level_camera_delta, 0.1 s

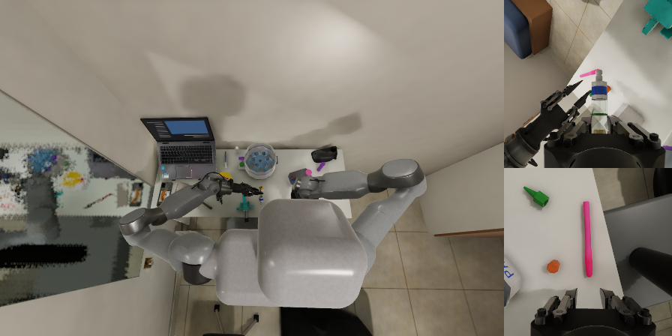R 196 1219 248, -10 99 -2, -29 -5 -95, 36. L 26 1143 298, 88 47 -4, -33 67 67, 24. Camera 1296, -2 93 36, 100 2 0

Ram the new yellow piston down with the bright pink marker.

R510508493500496495499 L500500500500500500476
